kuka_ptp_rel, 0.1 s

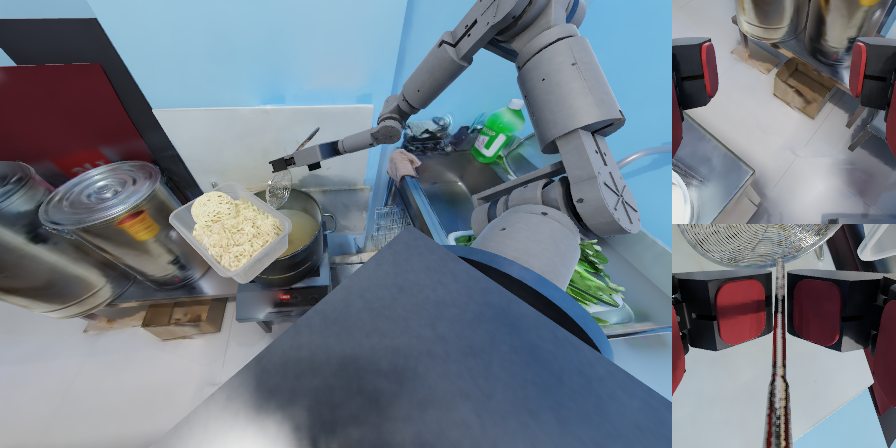R joints 32 58 91 89 -68 -31 -139, 784 -353 396, 81 31 -49, -18 94 30, 2. L joints 20 -80 -54 -115 19 -76 -155, 333 493 608, 78 -1 -62, -2 -100 0, 106. Torso joints 513. Base. Head -42 50. Camera 122 -40 876, 48 -44 -76, -67 -74 0

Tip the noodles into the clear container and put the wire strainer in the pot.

R: PTP_REL {A1 -4.82, A2 4.19, A3 2.08, A4 -5.58, A5 -4.12, A6 5.72, A7 5.34}
R: GRIP(0.0)
